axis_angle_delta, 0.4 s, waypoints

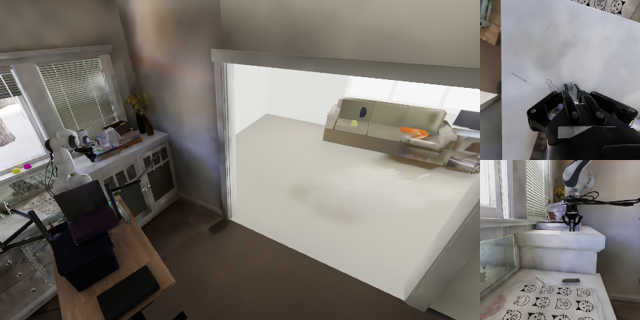R 523 -236 226, -3 1 -100, 87 50 -2, 20. Camera -2008 -5 1477, 63 -58 -52, -68 -73 0

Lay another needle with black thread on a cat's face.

position: 0.1 0.3 -0.9; rotation: -0.38 -0.89 0.23 1.6; gripper: 1.2
